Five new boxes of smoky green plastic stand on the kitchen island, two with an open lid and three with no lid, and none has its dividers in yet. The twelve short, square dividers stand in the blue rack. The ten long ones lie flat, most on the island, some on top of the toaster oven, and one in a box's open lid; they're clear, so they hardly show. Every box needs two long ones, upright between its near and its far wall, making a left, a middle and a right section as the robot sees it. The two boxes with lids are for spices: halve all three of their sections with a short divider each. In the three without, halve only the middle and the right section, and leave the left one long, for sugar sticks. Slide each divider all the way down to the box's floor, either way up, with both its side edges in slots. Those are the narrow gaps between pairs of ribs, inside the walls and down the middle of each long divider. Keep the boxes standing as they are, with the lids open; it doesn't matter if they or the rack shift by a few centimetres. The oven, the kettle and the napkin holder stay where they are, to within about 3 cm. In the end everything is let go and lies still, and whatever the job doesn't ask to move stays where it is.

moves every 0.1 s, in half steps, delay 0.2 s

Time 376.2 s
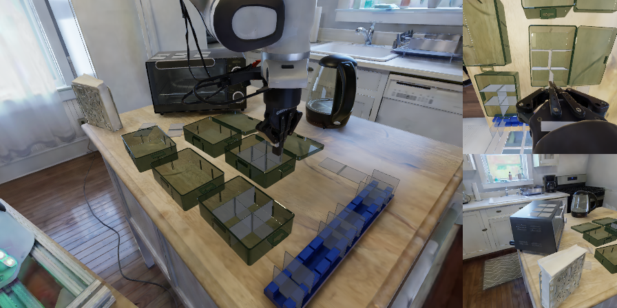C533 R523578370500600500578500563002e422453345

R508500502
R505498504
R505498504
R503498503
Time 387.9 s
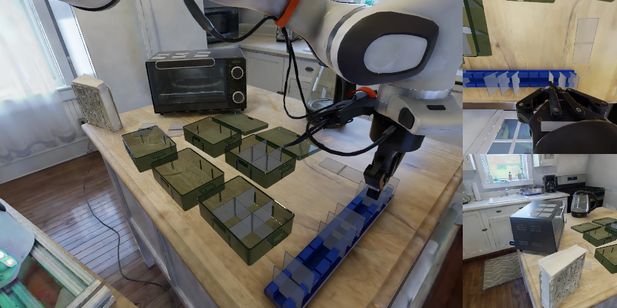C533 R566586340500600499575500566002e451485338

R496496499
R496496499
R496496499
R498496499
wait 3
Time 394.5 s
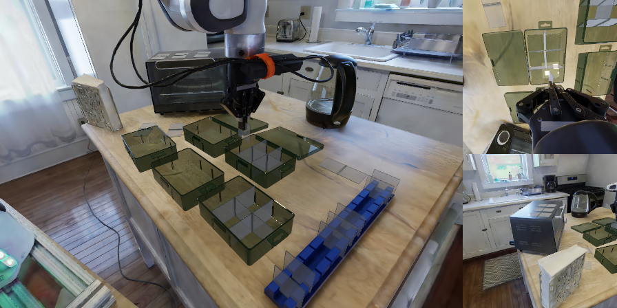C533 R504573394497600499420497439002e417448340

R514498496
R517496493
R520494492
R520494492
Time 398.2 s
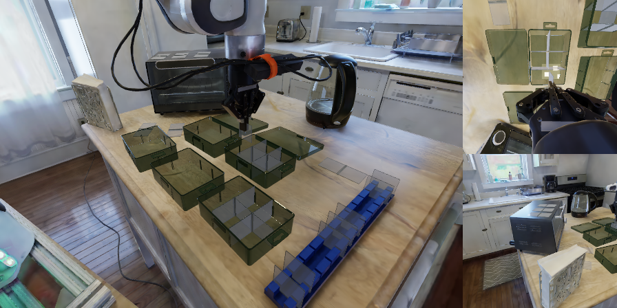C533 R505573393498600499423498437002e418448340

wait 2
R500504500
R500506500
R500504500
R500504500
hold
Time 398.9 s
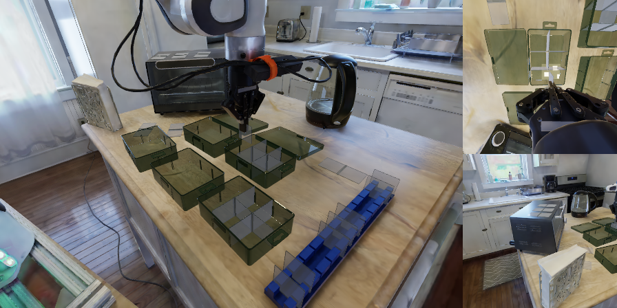C533 R505574393498600499423497437002e418449340

hold
R502504501
R502506501
R502506501
R500504500
hold
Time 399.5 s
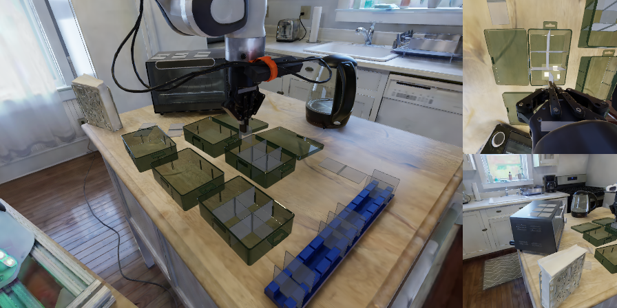C533 R505574393498600499423498437002e418449340

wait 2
R498502499
R498504499
R498504499
R498504499
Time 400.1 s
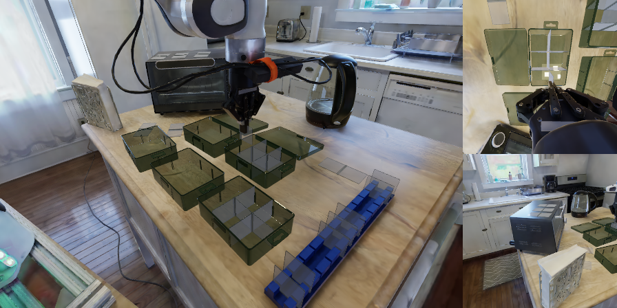C533 R505575393498600499423498437002e418449340

R498506499
R500506500
R500506500
R500506500
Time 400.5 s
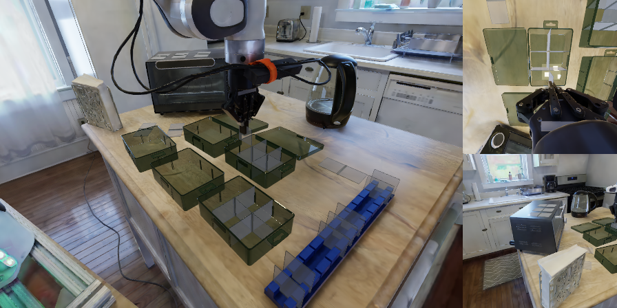C533 R505575393498600499423498436002e418449341

R500504500
hold
hold
hold
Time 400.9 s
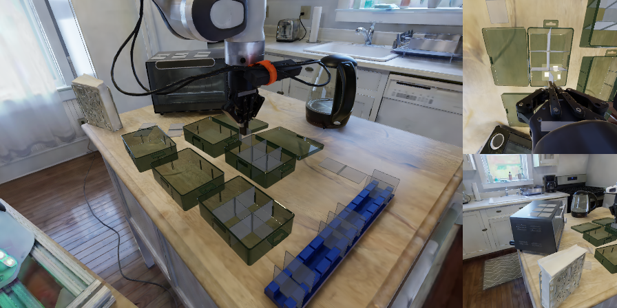C533 R505576393498600499423498437002e419449341

hold
R500504500
R500506500
R500508500
R500508500
R500508500
R500508500
R500504500
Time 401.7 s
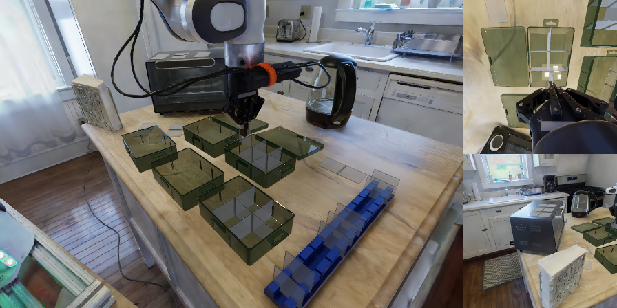C533 R505577393498600499423498437002e419450341

hold
hold
hold
R500502500
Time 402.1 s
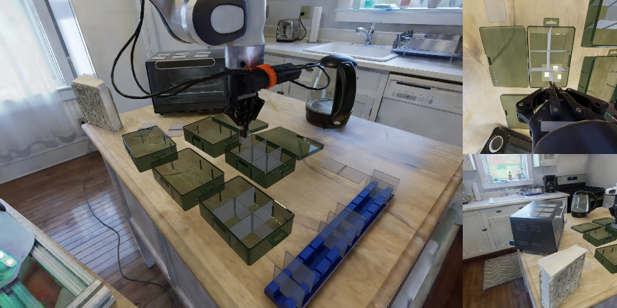C533 R505578393498600499423498437002e420450341

R500506500
R500506500
R500504500
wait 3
R500502500
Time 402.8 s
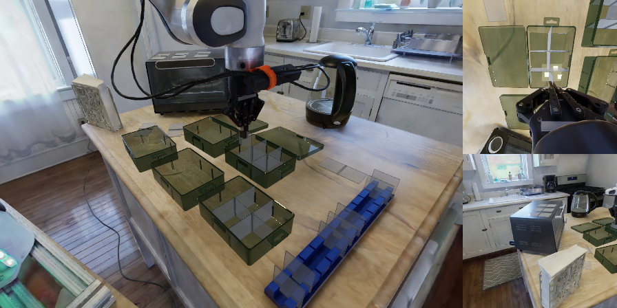C533 R505578393498600499423498437002e420450341

R500504500
R500508500
R500508500
R500508500
R500508500
R500506500
R500506500
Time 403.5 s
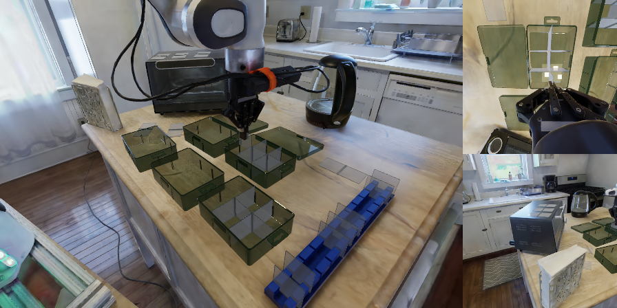C533 R505580393498600499423498437002e420450341

R500508500
R500510500
R498510499
R498510499
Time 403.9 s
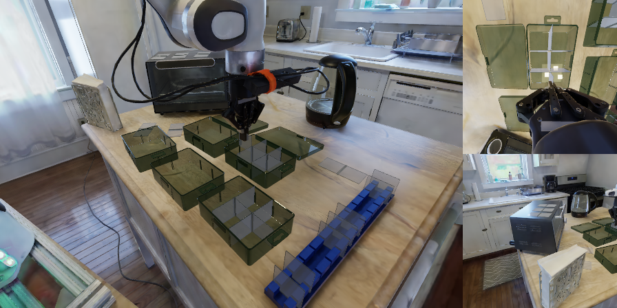C533 R505581393498600499423498437002e421451341

R498508499
R500506500
R500504500
hold
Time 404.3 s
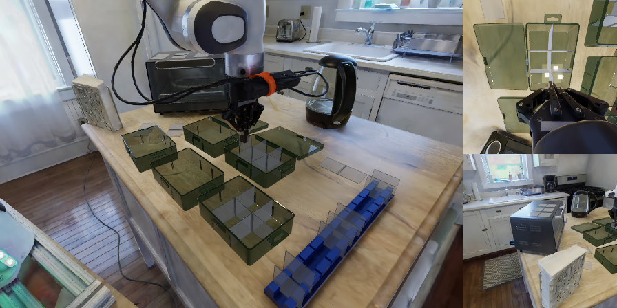C533 R505582393498600499423498437002e421451342

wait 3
R500506500
R500510500
R500516500
R500520500
R500520500
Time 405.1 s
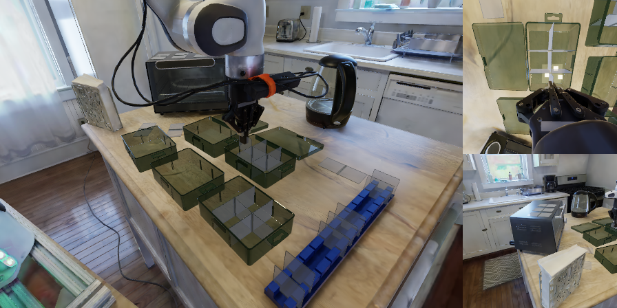C533 R505583393498600499423498437002e422452342

R500520500
R500514500
R500510500
R500504500502502501520
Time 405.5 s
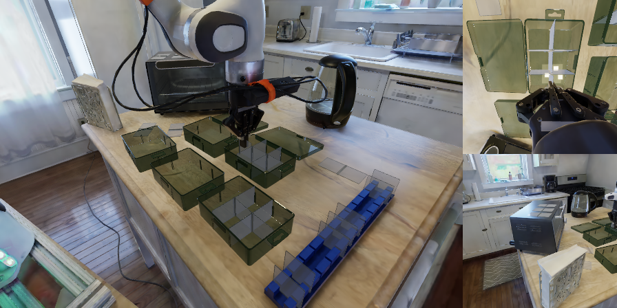C533 R505586393498600499423498437002e423453342

R500502500502502501520
R500500500502502501518
R500500500502500501509
hold
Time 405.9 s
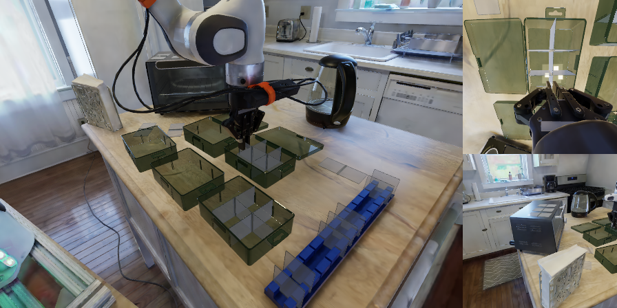C533 R505587393498600499423498437021e424453343

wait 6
R497488501
R497476501
R499444502
R502414501
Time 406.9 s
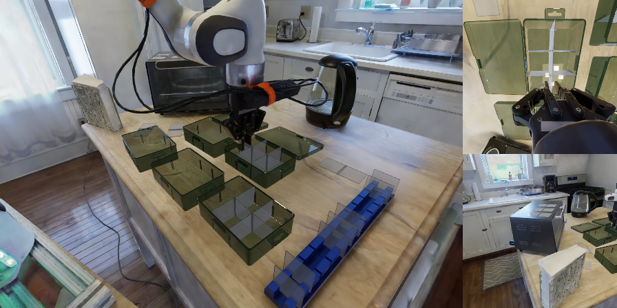C533 R505587393498600500422498438022e423453342

R523408493499498502505
R543412484497496501505
R566442479497496501511
R581474478499494504508
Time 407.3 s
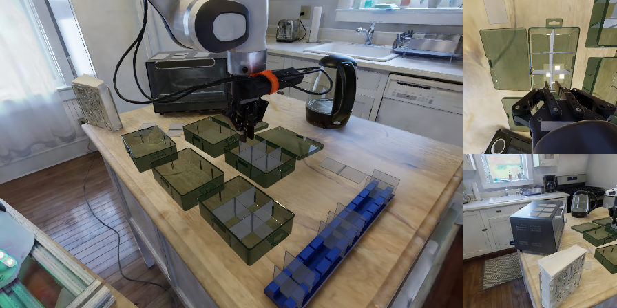C533 R509577392500600500422500438027e421451341

R587500478498494506505
R597516479498494506508
R602526482498494506508
R604526483498494506506
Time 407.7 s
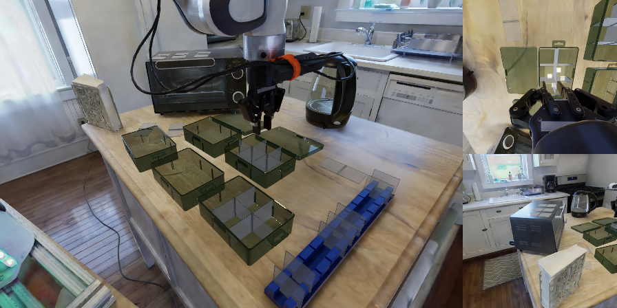C533 R520573388501600501423501437037e425453340

R605524486497494503508
R606522484497494503508
R606520484497494503505
R607522482497494503508
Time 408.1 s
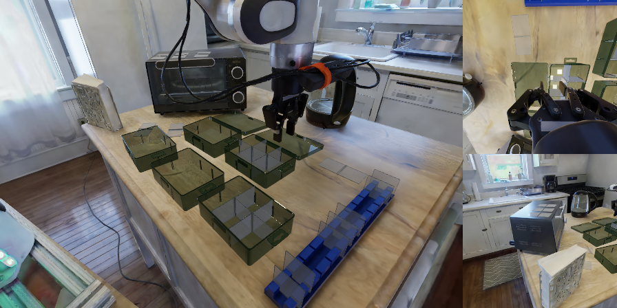C533 R534577385501600502424502436052e434461340

R606524484497494503508
R597524485497494503505
R581520488497494503500
R568518490495494503506
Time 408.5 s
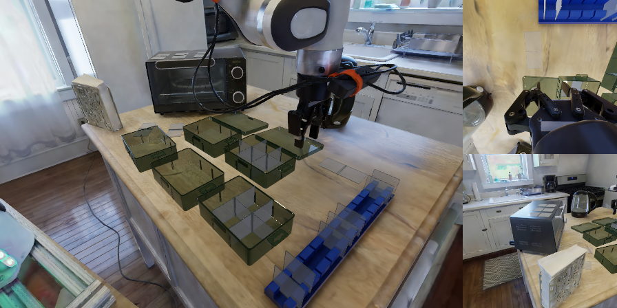C533 R547580382501600502424502434060e441470340

R559516494495494503507
R551512493495496503505
R544510493495496503500
R538508493495496503500
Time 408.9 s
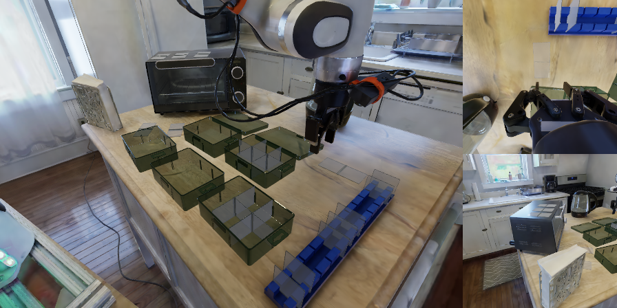C533 R555583381501600502425502434066e447478341

R532506491495496503500
R530506493495496503500
R528506492495496503500
R526506492495496503500
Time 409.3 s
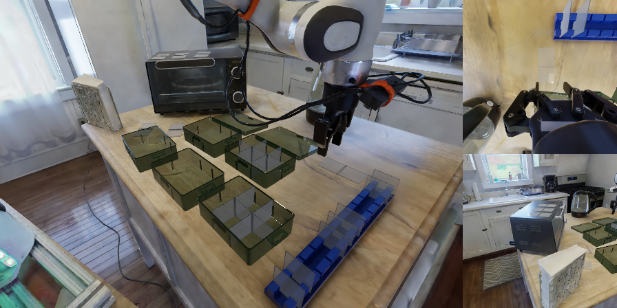C533 R559584380501600503426502433066e449484341

R521504492495496503500
R515502492495496503500
R510500495495498503500
R508498496495498503500
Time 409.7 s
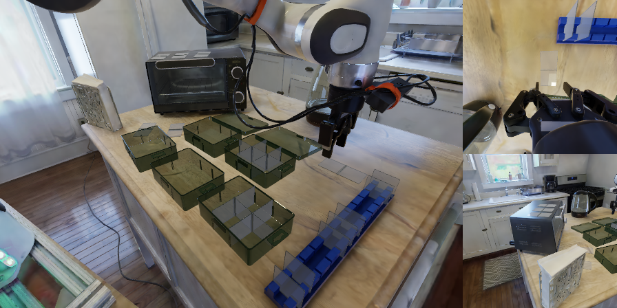C533 R562585380501600503426502433066e451487341

R506496496495498503500
R504496495495498503500
R505496497
R505498497
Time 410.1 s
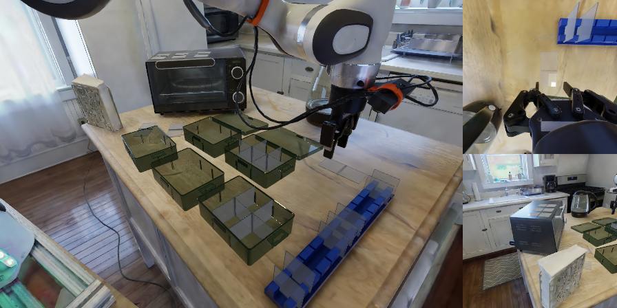C533 R562585379500600502426501433066e452488342

hold
hold
hold
hold
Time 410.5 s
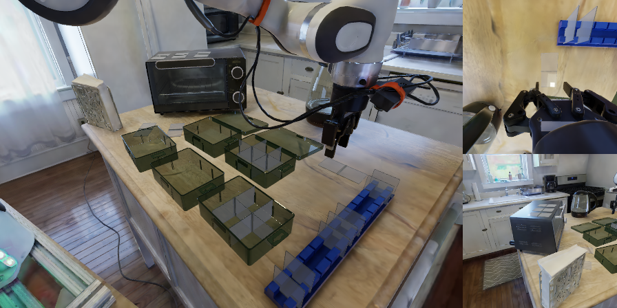C533 R563585379499600501426500432066e452490342

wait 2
R498510499
R500520500500498500500
R500534500
R502542501
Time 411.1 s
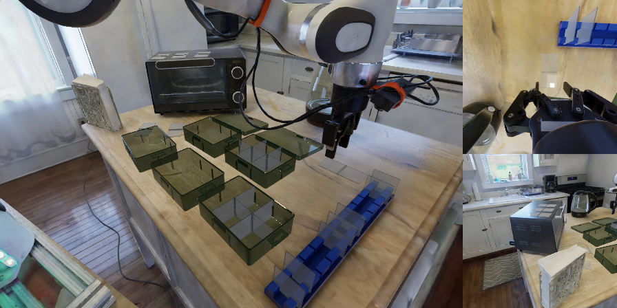C533 R563586379499600500427500432066e452491342

R506542502
R510532503
R511526504
R513522504502498494500
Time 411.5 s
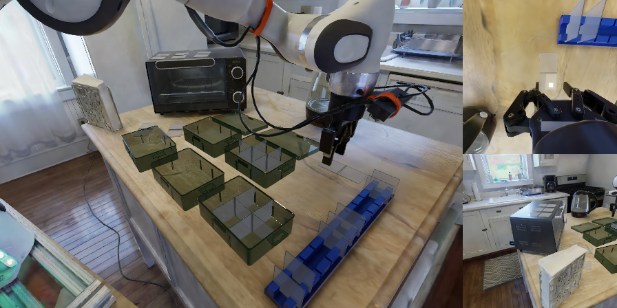C533 R561591378497600500427498432066e453493342

R513520504502498494500
R511518504502498494500
R511520504
R511520506
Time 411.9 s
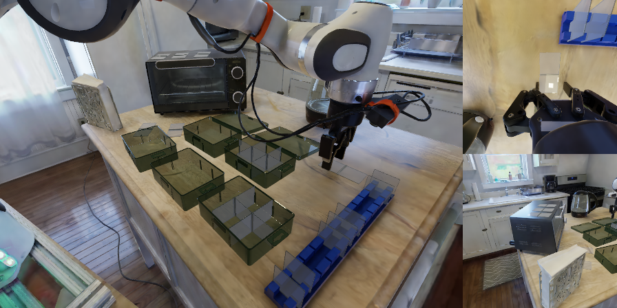C533 R562594378498600499427498431066e453494343

R509516505
R511512506
R511506504
R511504504
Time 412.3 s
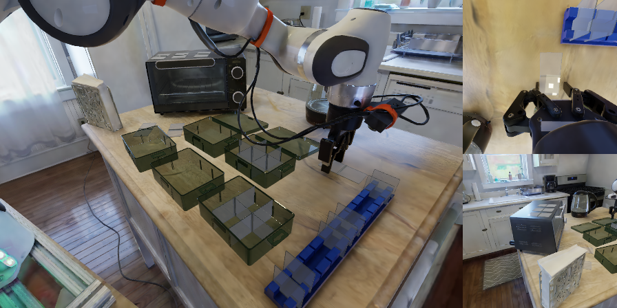C533 R562596378498600499427498431066e454495343

R511502504
R509502505
R507504504
R503504503
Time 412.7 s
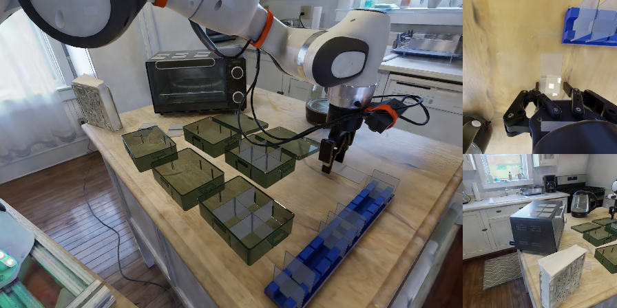C533 R563596378499600500427499431066e454496343

hold
hold
R498500499500500500474
R498498499500500500474
